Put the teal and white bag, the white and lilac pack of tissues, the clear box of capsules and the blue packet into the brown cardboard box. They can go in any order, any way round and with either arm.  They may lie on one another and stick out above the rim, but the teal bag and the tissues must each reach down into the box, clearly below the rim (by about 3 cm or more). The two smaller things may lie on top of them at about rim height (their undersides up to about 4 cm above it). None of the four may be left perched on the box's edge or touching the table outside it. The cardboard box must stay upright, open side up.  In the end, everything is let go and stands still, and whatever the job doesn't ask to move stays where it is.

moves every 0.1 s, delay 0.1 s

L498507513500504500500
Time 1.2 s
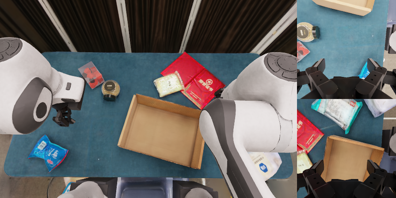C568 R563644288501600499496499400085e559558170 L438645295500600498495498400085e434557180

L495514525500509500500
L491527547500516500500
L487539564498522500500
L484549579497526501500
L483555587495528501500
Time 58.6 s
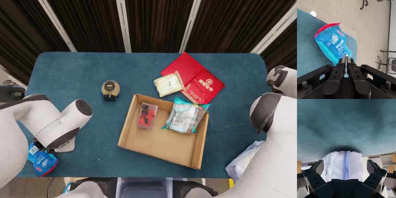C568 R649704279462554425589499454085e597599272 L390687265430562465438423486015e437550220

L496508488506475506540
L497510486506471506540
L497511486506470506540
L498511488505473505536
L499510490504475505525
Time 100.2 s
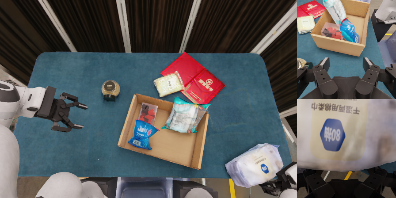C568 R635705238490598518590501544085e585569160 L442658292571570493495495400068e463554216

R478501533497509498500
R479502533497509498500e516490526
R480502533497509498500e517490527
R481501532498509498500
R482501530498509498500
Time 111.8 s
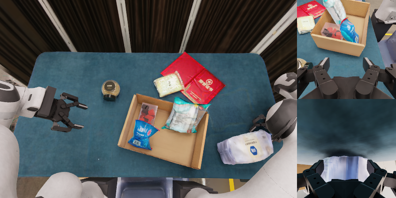C568 R640712278441552439572500430083e606600266 L442658292571570493495495400068e463554216

R503500500501499499463
R503501499500499499472
R503501499500500500472
R503501499500500500472
R502501499
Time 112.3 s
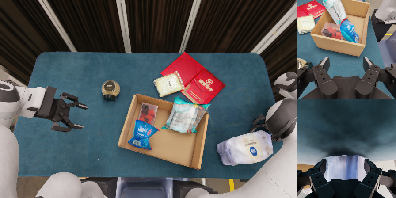C568 R640711278441553439572500431074e606599266 L442658292571570493495495400068e463554216

R502501500
hold
R500501502
R500501502
R500501502
R501496502502501497490
R502492502503501494490
R503481502507501488490
R503471502509502482490
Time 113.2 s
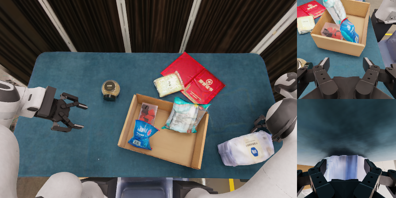C568 R642711278444556440573499431072e604595265 L442658292571570493495495400068e463554216

R501459499511504478473
R496451496512505477473
R491446491512506476475
R487445488511506476475
R483447485511507477475
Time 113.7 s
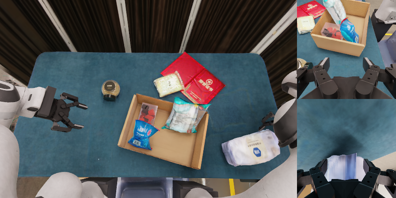C568 R646698279461578451569489429070e593576255 L442658292571570493495495400068e463554216

R481450483511507477490
R480453483511507477490
R480454483511508477490
R479455483511508477490
R479455484512508477490
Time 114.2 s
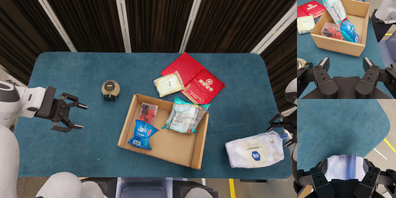C568 R644683275484591462561479423069e580557232 L442658292571570493495495400068e463554216

R479456484512509476490
R479457485512509476490
R478458486512509476490
R478459487512509476490
R478460488511509476490
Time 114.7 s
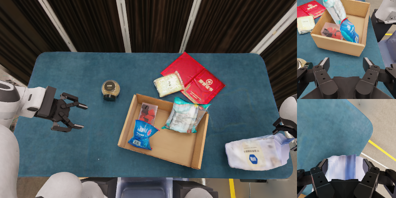C568 R639669270510596473547471417067e569551205 L442658292571570493495495400068e463554216

R480462487511509475490
R482464486510510474490
R483466485510510474481
R484469484509510473487
R483473483508511473493
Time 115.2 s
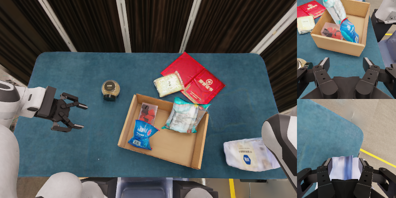C568 R632657269536591481532469410043e558553185 L442658292571570493495495400068e463554216

R481480481507512474500
R482481482506512474500
R500500500500500500500
R500500500500500500500
R506501500
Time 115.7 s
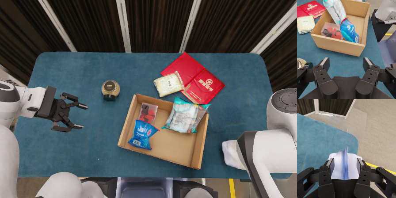C568 R626654267551584484524468408045e549556176 L442658292571570493495495400068e463554216

R504500501501503501500
R503499502
R503499502
R503500501500503500492
R503500501500503500492
R503500501500503500493
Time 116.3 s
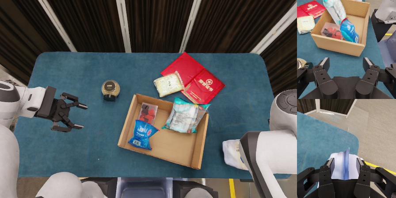C568 R627654267551585484523469408037e550556176 L442658292571570493495495400068e463554216

R502500501
R502501500
hold
hold
hold
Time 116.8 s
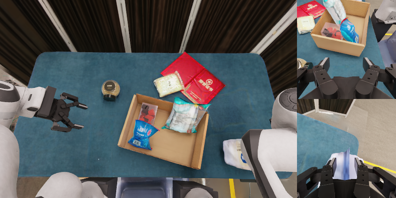C568 R628654267550585483522468408037e550555178 L442658292571570493495495400068e463554216

hold
hold
R495500500
R492499501499500499500
R487498502497500498500
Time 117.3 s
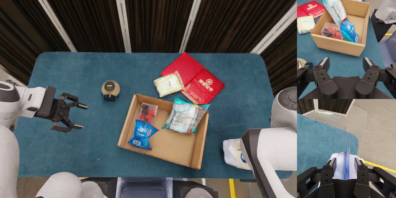C568 R627654268550585483521469407037e549555179 L442658292571570493495495400068e463554216

R482498503495501496500
R479498503494501496500
R477498504494501495500
R474499506493501495500
R471500507492502495500
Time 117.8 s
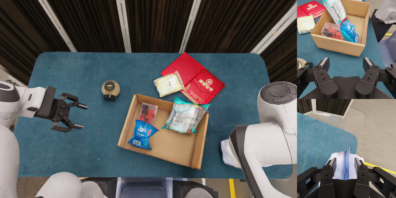C568 R620654270555581479518463409037e548554181 L442658292571570493495495400068e463554216

R468501508491502494500
R468502508490502494500
R468503508490502493500
R469504508490502493500
R469505509491502494500
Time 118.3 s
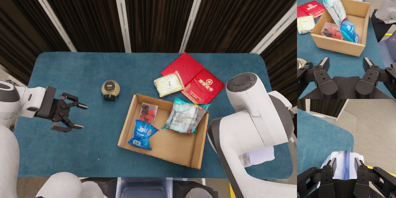C568 R609655273561574470513453413037e549553188 L442658292571570493495495400068e463554216

R470506509491502494500
R473505508492503494500
R476503507492503495500
R482501506494502496500
R487499504495502496500
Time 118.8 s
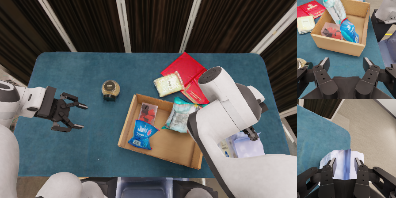C568 R599657276565567463508445417037e550551197 L442658292571570493495495400068e463554216

R493497502496501497500
R496496500498501498500
R498495499499501498540
R499495498499501498540
R499495498499501498540
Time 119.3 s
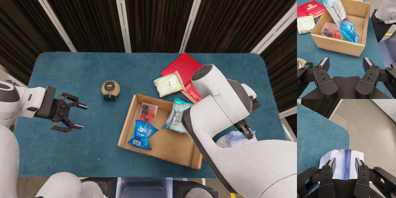C568 R597658277565565461507443418051e551550202 L442658292571570493495495400068e463554216

R499494498499501498534
R499494499500500499522
R500495500500500499510
R501496500
R502498500
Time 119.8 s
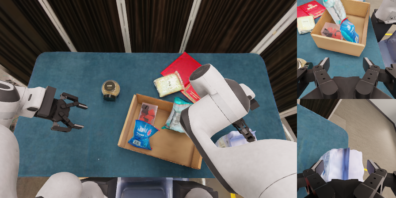C568 R596657276566564460506442419085e552550202 L442658292571570493495495400068e463554216

R503499500
R502499500
hold
hold
hold
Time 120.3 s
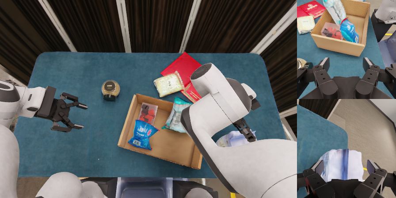C568 R596656276565564459506442418085e552550202 L442658292571570493495495400068e463554216

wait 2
R505497504
R508495507
R513493511
R517491514
R518492514
R517493514
R514496510
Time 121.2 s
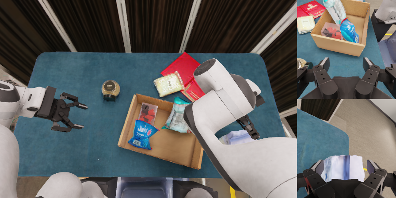C568 R600653280566564461505445417085e553550202 L442658292571570493495495400068e463554216

R511499507497499501500
R508501504497499501500
R507501503497499500500
R507501503497499500500
R507501503497499500500
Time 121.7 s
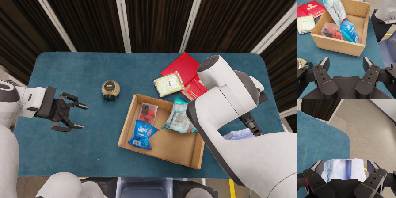C568 R601653281565564461505444417085e553550204 L442658292571570493495495400068e463554216

R506501502
R504501502
hold
hold
R498499500
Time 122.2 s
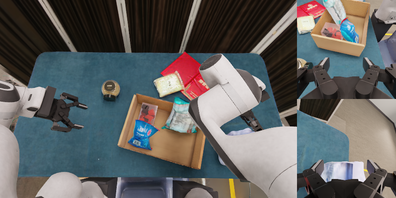C568 R603653282565564459506442419085e554550206 L442658292571570493495495400068e463554216

R498498499
R499498499
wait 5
R500505495
R500510492
R501516488
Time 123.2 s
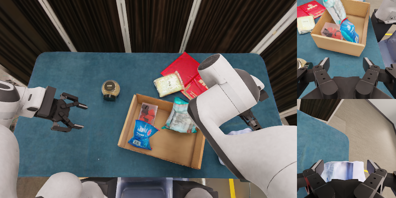C568 R602653282566563459506442419085e554550206 L442658292571570493495495400068e463554216

R501522485501501500500
R501525485
R501526486503501500500
R501525488503501500500
R502523489503501500500
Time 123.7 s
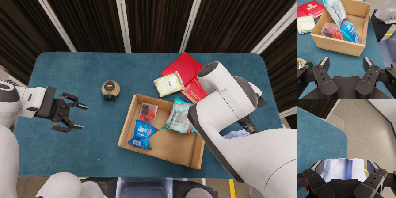C568 R602659277565563457505440420085e554550206 L442658292571570493495495400068e463554216

R502521491503501500500
R502520492503500500500
R502517495503500500500
R501513497503500500500
R501511499503500500460
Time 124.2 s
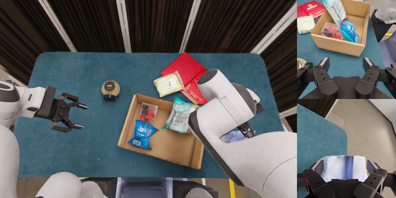C568 R603663274565563457505440420085e554550206 L442658292571570493495495400068e463554216

R501509500503500500460
R501509501503500500462
R500509500503501500477
R500510499503501500481
R500510499503501500481
